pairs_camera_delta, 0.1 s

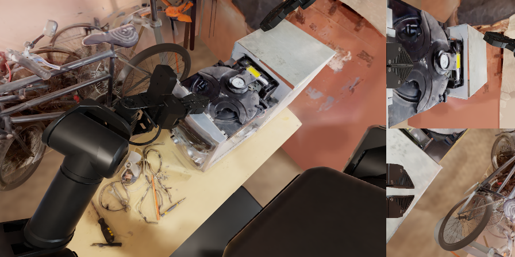R 260 -374 685, -53 27 80, 24 -86 45, 11. L 33 -80 566, 67 -24 70, 59 74 -32, 0. Camera 816, 0 -42 -91

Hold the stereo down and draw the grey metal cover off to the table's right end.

R: position x=+4 y=-49 z=+33 rotation rx=-0.2 ry=+9.5 rz=+11.2 grip=-11 | L: position x=-9 y=+9 z=+14 rotation rx=-2.2 ry=-1.4 rz=-0.5
